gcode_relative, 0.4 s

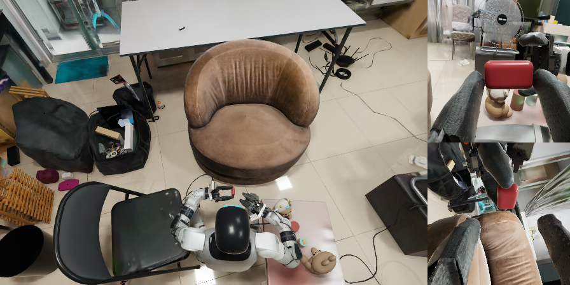R 231 -74 571, 51 86 8, 13 -16 98, 50. L 257 -13 573, 5 -99 15, -99 -3 13, 39. Camera -171 46 1637, 56 3 -82, 5 -100 -1

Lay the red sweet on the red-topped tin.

T1 G91 G1 X7.1 Y17.5 Z2.1 A0.1 B0.0 C0.4 S50.4
T2 G91 G1 X0.1 Y-0.2 Z0.4 A0.0 B0.0 C0.0 S0.0
